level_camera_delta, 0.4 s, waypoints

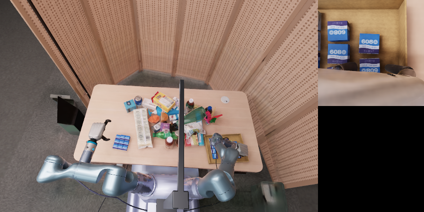R 593 1291 386, -2 91 40, 100 0 5, 49, tips -29 89 117, -46 134 134, -46 75 91, -54 66 71, -70 68 55. L -313 1040 431, 50 81 31, 2 -37 93, 100, tips -2 67 138, 8 157 138, 18 75 88, 38 80 89, 57 85 83. Camera 1308, 0 86 51, 100 -1 0

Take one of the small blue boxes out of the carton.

R500503500500500500498t500500500i500500500
